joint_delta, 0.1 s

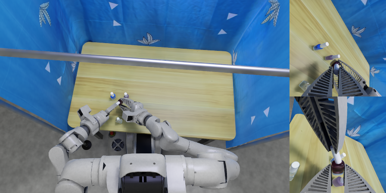R joints -68 -39 -61 -141 -31 -52 21, 380 126 106, 57 61 -56, 78 -18 60, 31. L joints 112 3 -31 -147 -116 62 49, 344 163 150, 66 -44 -61, 30 -59 75, 13. Camera -5 -8 1299, 33 0 -94, 0 -100 0

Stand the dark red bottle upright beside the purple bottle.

R501499499501504500508469 L523505518512410401563487
